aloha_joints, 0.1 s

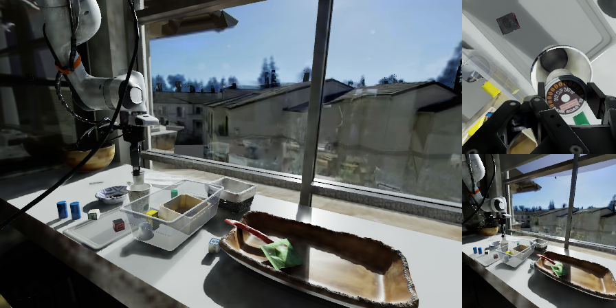R joints 19 13 6 -125 -3 138 66, 506 228 179, -1 0 -100, 65 76 -1, 49. Camera -13 -469 435, 84 49 -22, 50 -86 2
[0.323, 0.223, 0.099, -2.184, -0.052, 2.409, 1.153, 0.55]

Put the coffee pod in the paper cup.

[0.326, 0.250, 0.098, -2.151, -0.061, 2.406, 1.154, 0.09]
